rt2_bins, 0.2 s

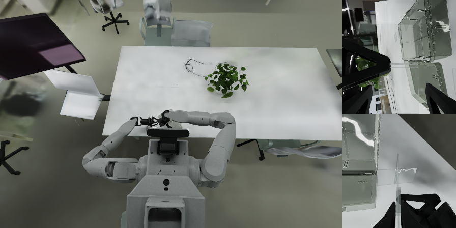R 400 96 133, -3 30 -95, -63 73 26, 6. L 420 129 119, 9 -95 -29, -3 29 -96, 64. Camera 1 -17 1339, 38 2 -92, 3 -100 -1

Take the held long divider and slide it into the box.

0 129 122 127 127 128 128 255 123 138 131 128 130 128 63
